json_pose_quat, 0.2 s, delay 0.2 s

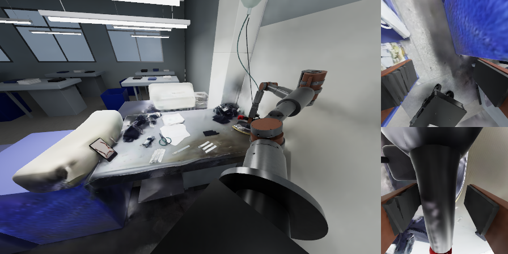R 323 -980 120, 0 0 -100, -25 97 0, 53. L 575 451 -23, 27 0 -96, 61 -78 17, 72. Base. Head -46 34. Camera 127 -52 593, 58 -58 -57, -70 -71 1
{"right": {"position": [0.323, -0.980, 0.120], "rotation": [0.002, 0.126, -0.992, -0.002], "gripper": 0.053}, "left": {"position": [0.575, 0.451, -0.023], "rotation": [0.045, 0.934, 0.332, 0.127], "gripper": 0.072}, "base": [0.000, 0.000, 0.000], "head": [-0.798, 0.600]}

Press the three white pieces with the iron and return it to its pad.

{"right": {"position": [0.325, -0.975, 0.148], "rotation": [0.001, 0.125, -0.992, -0.001], "gripper": 0.066}, "left": {"position": [0.575, 0.451, -0.024], "rotation": [0.045, 0.934, 0.332, 0.126]}, "base": [0.000, 0.000, -0.001]}
